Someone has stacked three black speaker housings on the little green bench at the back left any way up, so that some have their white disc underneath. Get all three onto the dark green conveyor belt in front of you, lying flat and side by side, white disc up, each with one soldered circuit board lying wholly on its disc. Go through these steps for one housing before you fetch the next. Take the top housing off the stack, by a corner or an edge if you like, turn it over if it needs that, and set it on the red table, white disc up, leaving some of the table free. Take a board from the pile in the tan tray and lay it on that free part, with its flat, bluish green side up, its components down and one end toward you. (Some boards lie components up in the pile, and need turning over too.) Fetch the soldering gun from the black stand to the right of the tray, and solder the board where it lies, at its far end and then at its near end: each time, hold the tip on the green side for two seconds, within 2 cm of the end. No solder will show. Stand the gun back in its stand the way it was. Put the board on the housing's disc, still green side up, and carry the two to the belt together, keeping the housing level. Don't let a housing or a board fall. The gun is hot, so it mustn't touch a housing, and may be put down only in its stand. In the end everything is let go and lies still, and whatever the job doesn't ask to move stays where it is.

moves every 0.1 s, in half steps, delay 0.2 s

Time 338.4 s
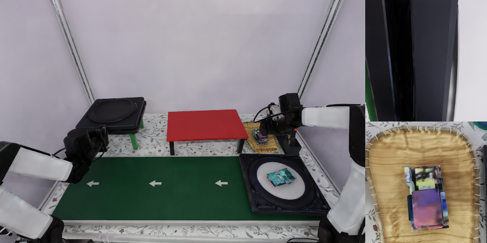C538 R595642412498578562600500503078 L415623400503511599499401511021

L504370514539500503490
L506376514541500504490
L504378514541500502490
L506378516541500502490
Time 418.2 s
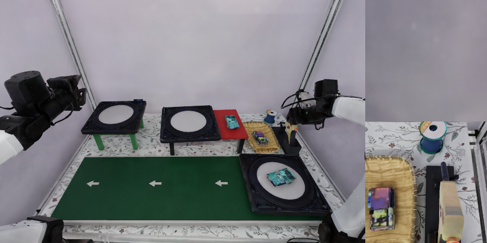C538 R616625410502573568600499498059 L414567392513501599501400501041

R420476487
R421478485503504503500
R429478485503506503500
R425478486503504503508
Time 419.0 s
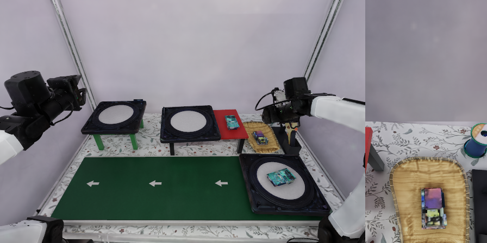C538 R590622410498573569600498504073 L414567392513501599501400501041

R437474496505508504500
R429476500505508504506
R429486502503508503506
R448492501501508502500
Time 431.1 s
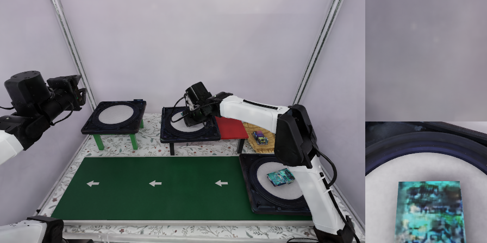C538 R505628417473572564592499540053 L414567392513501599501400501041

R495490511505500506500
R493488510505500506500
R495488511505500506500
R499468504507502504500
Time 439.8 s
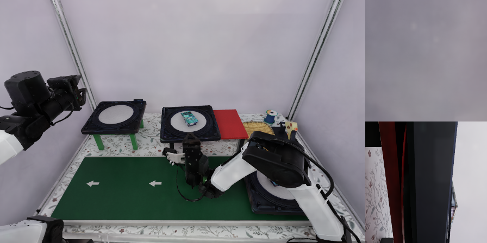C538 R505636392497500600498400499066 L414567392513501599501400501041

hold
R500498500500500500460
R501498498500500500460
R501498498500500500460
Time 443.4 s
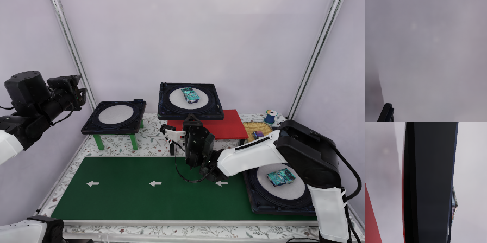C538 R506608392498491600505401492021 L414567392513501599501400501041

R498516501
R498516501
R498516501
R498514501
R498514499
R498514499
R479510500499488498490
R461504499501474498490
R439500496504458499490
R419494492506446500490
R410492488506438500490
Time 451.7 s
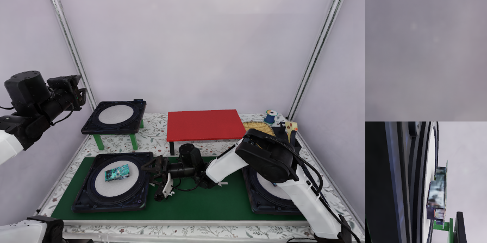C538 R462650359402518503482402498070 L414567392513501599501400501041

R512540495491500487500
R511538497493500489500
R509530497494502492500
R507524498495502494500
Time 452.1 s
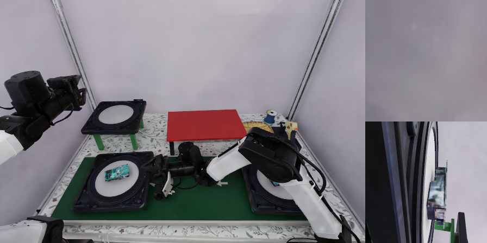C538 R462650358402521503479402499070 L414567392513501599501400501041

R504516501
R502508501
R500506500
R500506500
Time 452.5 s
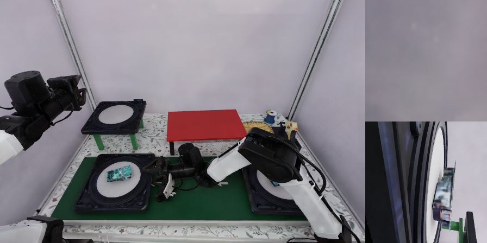C538 R463652358403524503476403501070 L414567392513501599501400501041

R500504500
R500504500
R500504500
R500504500
R500504500
R500504500
R500504500
R500504500
R519502499 L499520502500494500500
R535500500 L501540504500490500500
R552490501496502499500 L500566506500484500500
R561478499493504494500 L500580508500482500500
R561456506484510489500 L494578507504478499500
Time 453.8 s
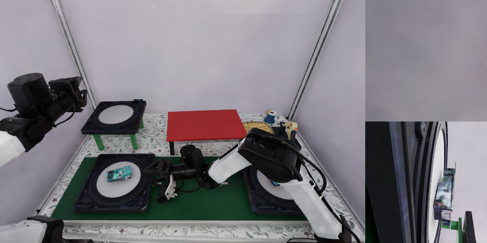C538 R465653357403522504478403501070 L414571392511502599501400502041

R554432508479516487500 L489570507507474498500
R548416508475522486500 L491568510509474497506
R549418510470526483500 L491568510509474497506
R557436513465532479500 L489568507509474497506
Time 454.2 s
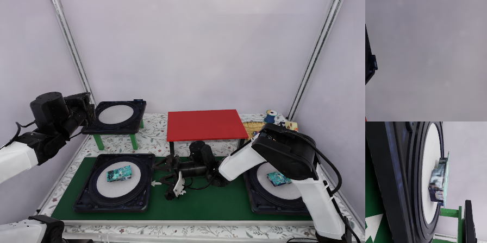C538 R473646357403525508476403506070 L416586393503505600502400505041

R566458518460534473500 L489566507509472497500
R579480523456540472500 L490564505509474497500
R589490529454544474500 L490564505510474495500
R598508534452548477500 L489566503510474495500
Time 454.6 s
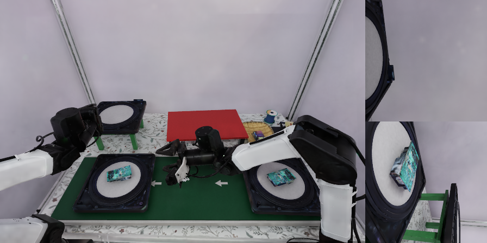C538 R479630358405527516476405520070 L416599395493505600503400505047

R604518535451548481500 L489564503510472495500
R608526538453548484500 L489562501510474495505
R608528538454550486500 L487560500512476493505
R578524525466536490500 L486534498512482493500
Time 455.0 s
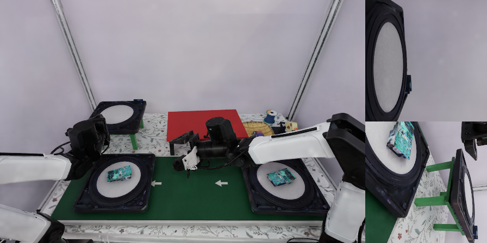C538 R491625363412537530478412541070 L417612396483505598503400506048

R579520523467536492500 L486528498512486493500
R580520524466538494500 L487524500512490493500
R597520531462544495500 L489534503507492496500
R606514536461548497500 L491550503
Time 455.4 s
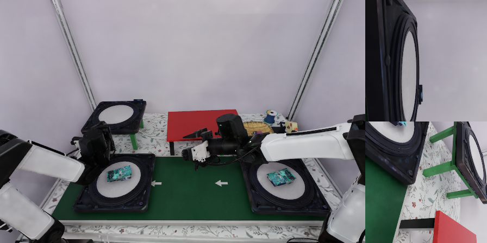C538 R502626368419543540486419558070 L416620397475503597502400503052

R605512533463550499500 L491544503
R604518529461550499500 L491540503505498497500
R603522527460548501500 L491528502
R605524527460550501500 L490514497
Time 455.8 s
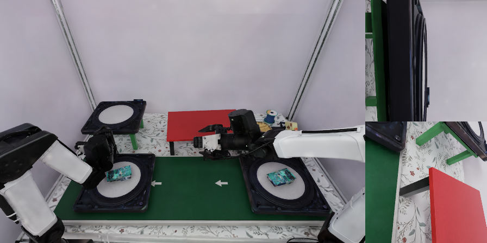C538 R515625375428547552503428570070 L416628399474502597501400503052

R605524525460550503500 L489498497
R604524523460550503500 L489496495
R602522522461550505500 L489502495
R602520522463550506500 L489506495
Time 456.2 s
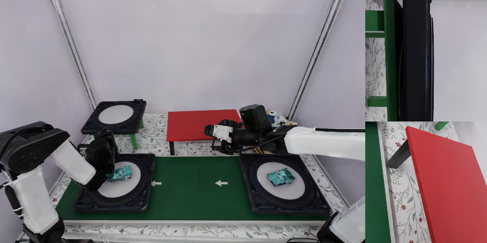C538 R529624381439553560523440576070 L416630399474501597500400501052

R599514523464550508500 L490506497
R598508523468550509500 L494502498
R594500526470550510500
R592490527471550512500
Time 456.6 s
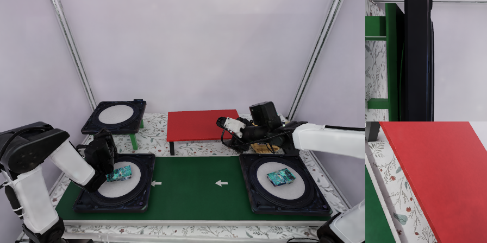C538 R542627386452560564545453576070 L415630399473501596500400501052

R591484529475550513500
R591486529475550513500
R591494525473550515500
R591498525473550515500
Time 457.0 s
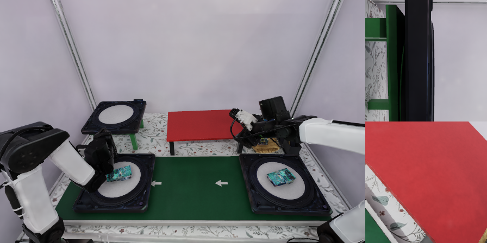C538 R556626392464564568566466567070 L415630399473501596500400501052

R588504526473550515505
R589512524471552514505
R589514524471552514500
R589510523473552515500
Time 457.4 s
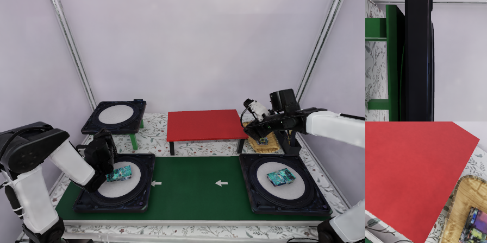C538 R568624398475567570583477551073 L415630399473501596500400501052

R591508523474552517500
R591510523476552518500
R585524521476550516500
R579536522476548516500
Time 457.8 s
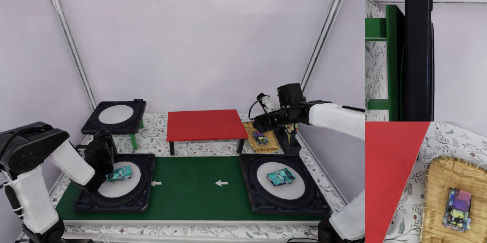C538 R581624404487571569595489530075 L415630399473501596500400501052

R560554516480536511500
R544564513483528507500
R527566508489516503500
R514566508493510502500
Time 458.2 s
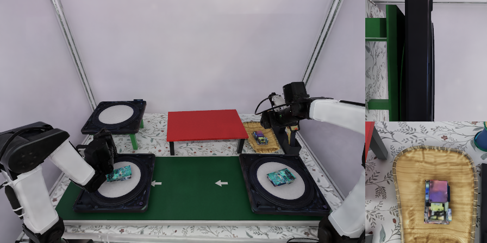C538 R592630409496576564600499507075 L415630399473501596500400501052

R512554502494506500500
R512552502494504498500
R512544502
R512546502
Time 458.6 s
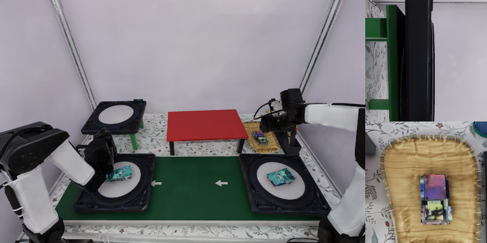C538 R593636411496577563600501504075 L415630399473501596500400501052

R511544497493502496500
R511540497493502496500
R511536497495502496500
R511536497494502498500
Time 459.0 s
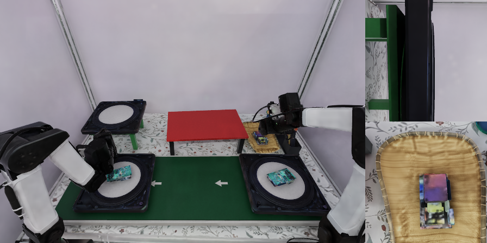C538 R593640412496577564600501504075 L415630399473501596500400501052

R512540495492502498500
R510540495492502498500
R511538493492502498500
R511532493492502498500
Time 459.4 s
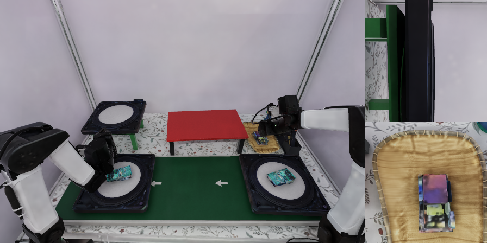C538 R593643412497576565600501504075 L415630399473501596500400501052

R509526492492502498500
R509522492492500498500
R509520490490500497500
R510522488490500497500
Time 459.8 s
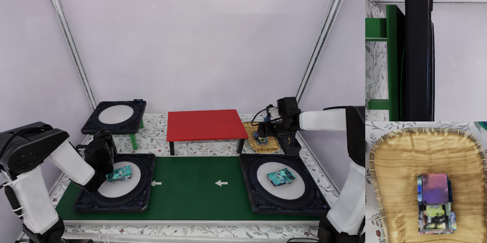C538 R593645413497576565600501504075 L415630399473501596500400501052

R510522488490500497500
R508520488490500497500
R505516489493500496500
R503512490493500496500
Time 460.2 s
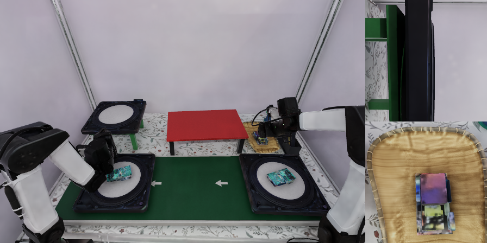C538 R594645413497576565600501503075 L415630399473501596500400501052

R502508492
R500506494
hold
hold
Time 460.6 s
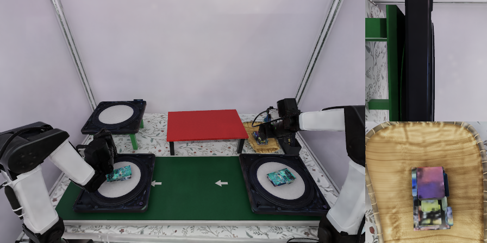C538 R594647412498578562600501502075 L415630399473501596500400501052

R499496502
R499496502
R499496502
R499496504
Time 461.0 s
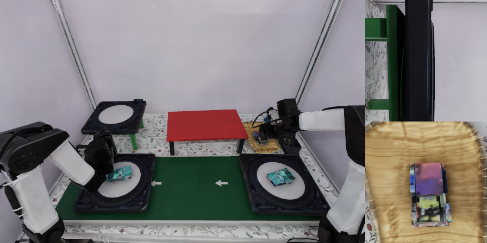C538 R595648411499579561600500502075 L415630399473501596500400501052

R499496502
R499496502
R499496502
R499496502
R501496502 L499500510500508500500
R499496502 L501500519500516500500
R499496502 L499500518500516500500
R499496504 L500500521500520500500
R499496502 L504500520500522500500
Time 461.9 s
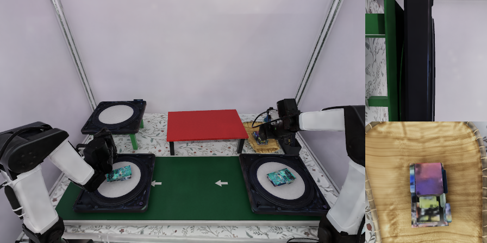C538 R595648411499579561600500502075 L415630400476501597500400501052

R499496502 L505500518500520500500
R499496502 L505500518500524500500
R499496502 L507500519500528500500
R499496502 L505500518500530500500
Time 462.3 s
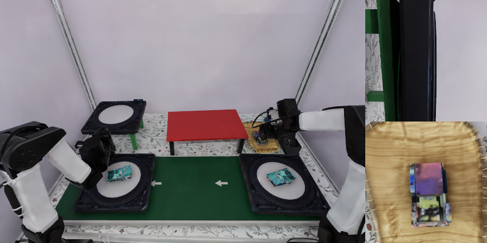C538 R595648411499579561600500502075 L415631402485501599500400501052

R499496502 L507500517500532500500
R499496502 L511500512500526500500
R501496502 L511498505500518500500
R499496502 L510498503502510501500
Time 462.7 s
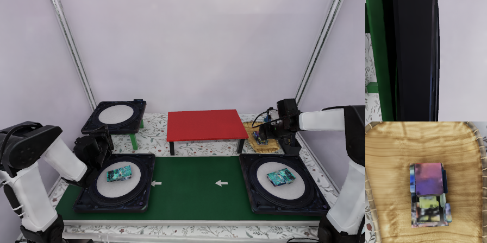C538 R595648411499579561600500502075 L414631405497502600500400502052

L504496501
R499496502 L499496502
L498496501
R501496502 L495496503
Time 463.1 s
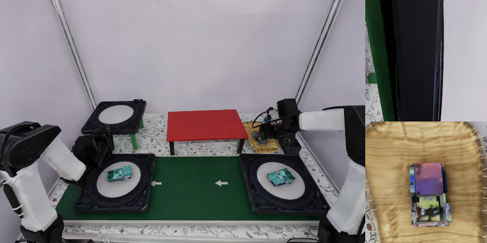C538 R595648411499579561600500502075 L416631405504503600500400503052

L495496503
L495496503
L498496501
hold
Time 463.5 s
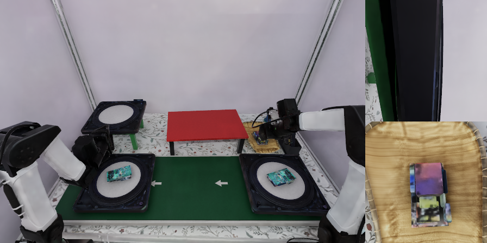C538 R595648411499579561600500502075 L416631405504502600500400502052

hold
hold
L499504502
hold
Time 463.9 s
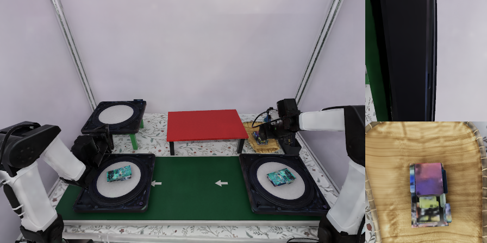C538 R595648411499579562600500502075 L416630406504501600499400501052

hold
hold
hold
L500500500500500500460
L500500500500500500460
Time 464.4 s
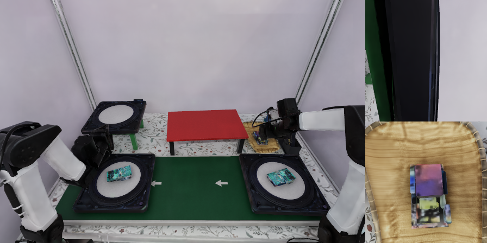C538 R595647411499579562600500502075 L416631406504501600500400501052

L498500499500500500461
L500496500501500498480
L500496500501500498480
L500496500501500498480
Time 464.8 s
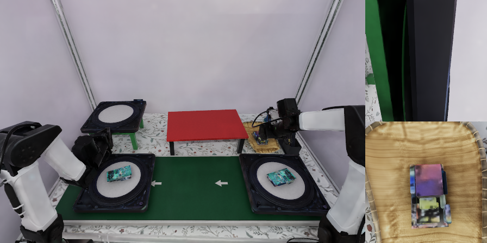C538 R595647411499579562600500502075 L416631406504502600500400502020

L498482499507500498490
L498468499513500498490
L499454498518500497490
L499440498524500497490
L499426498526500497490
L499412496530500497490
L499400496530500497490
L499386496531500495490
L499374496531500495490
L499366498533500493490
